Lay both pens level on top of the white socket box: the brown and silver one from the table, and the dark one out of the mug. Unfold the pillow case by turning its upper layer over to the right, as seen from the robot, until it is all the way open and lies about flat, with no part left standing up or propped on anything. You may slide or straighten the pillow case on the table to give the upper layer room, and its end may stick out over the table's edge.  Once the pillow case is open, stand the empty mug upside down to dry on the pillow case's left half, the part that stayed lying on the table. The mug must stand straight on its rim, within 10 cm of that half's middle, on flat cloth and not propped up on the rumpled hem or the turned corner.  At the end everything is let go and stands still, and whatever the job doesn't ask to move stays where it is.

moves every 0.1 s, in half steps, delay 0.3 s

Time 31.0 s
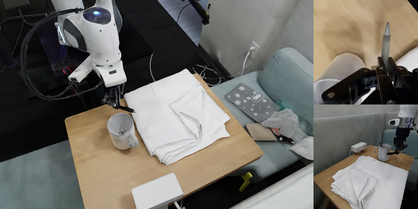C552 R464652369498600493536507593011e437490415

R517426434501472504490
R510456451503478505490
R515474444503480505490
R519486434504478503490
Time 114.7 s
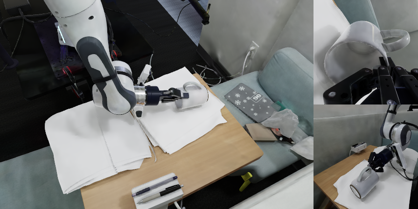C552 R532656382596523517528412462012e440527385

R508492512
R508492512
R505492507
R502492502
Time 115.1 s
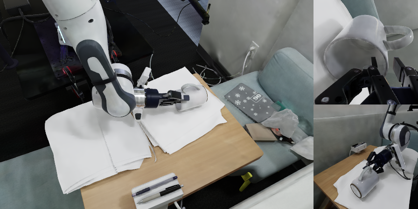C552 R532658380596524517529412463032e441528384

R498492500
R496492497
R496492497
R469494492
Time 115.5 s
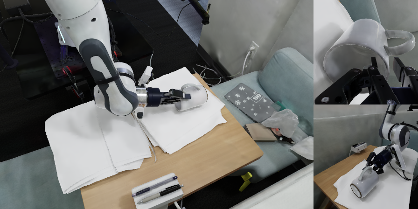C552 R533658382595525518530412463032e441528384

R439496488
R429490488495492503500
R428480492487482506500
R451466499480470508500
R475456505475464511500
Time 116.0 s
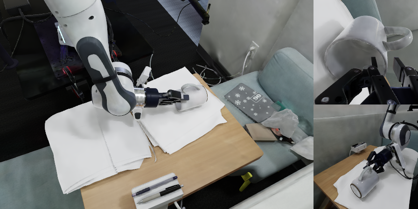C552 R530658380595527517531412464032e440526385

R488456510470458517500
R493460515470456518500
R494464519469456520505
R492468519469456520505
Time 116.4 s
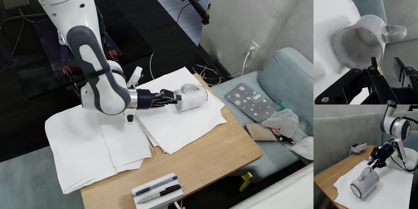C552 R523654378591533525538411477032e439520387

R491472516469456520505
R489476516469456520500
R489480514469456520500
R491484515471454521500
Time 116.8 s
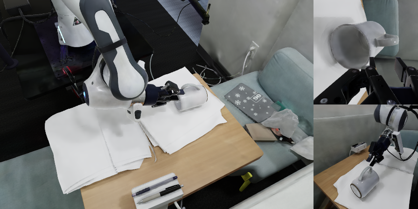C552 R524648379581546537549413500037e442511394

R495488513471454521500
R498490512473454521500
R500494510473454521500
R500498508473454521500
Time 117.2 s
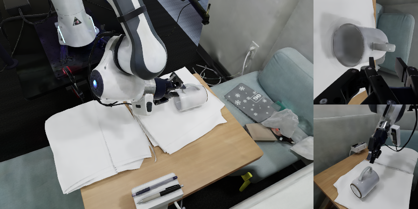C552 R524644380566560544555421525038e445505401

R502500509473454521505
R502504509475454522505
R502506509475454522505
R503508507477454522500
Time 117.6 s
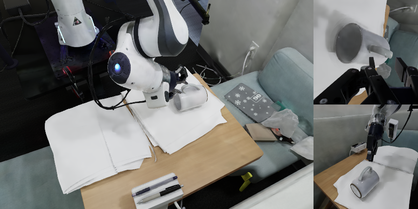C552 R526641382549573547555432548039e449501408

R503508507477454522500
R503510505477452524500
R503512505477452524500
R503512505477452524500
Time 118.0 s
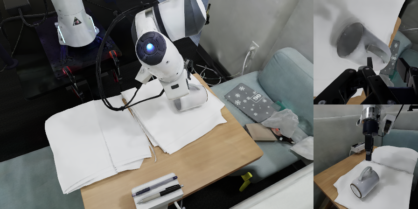C552 R528640384531583546548445568044e453499413

R501512504477454524500
R499514504478454526500
R498514502478454526505
R496514501478452528505
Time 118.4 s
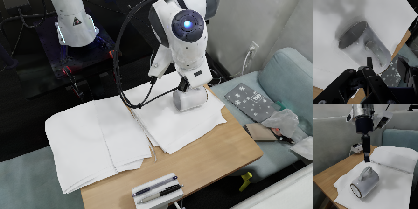C552 R532639386513592538536460584044e457499417

R496516499480452531500
R494518499480452531500
R497520495479454533500
R495524493477454532500
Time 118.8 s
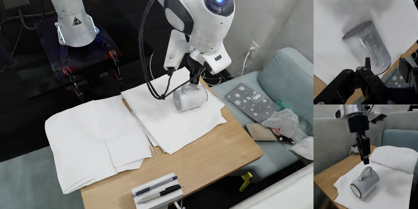C552 R535637388497597526519475595049e461499423

R490526488484466527500
R491526486485468526500
R487524481484468527500
R487522481485470526500
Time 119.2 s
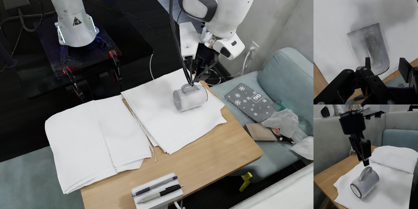C552 R537636390483598512500488599049e465499427

R491522484484468527500
R493522486482466529500
R491522484482470527500
R487522481487480522500
